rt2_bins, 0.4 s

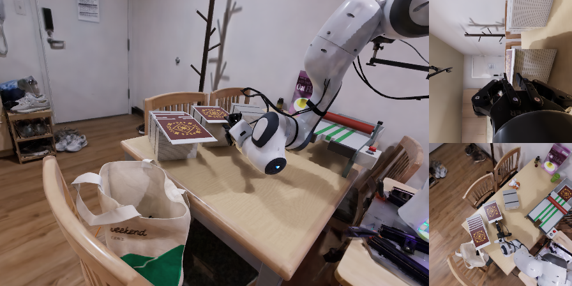R 689 121 130, 91 -40 0, 0 -1 -100, 31. Camera 152 821 439, 58 -70 -42, -71 -68 15

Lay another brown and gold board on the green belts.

0 129 127 128 128 128 128 167
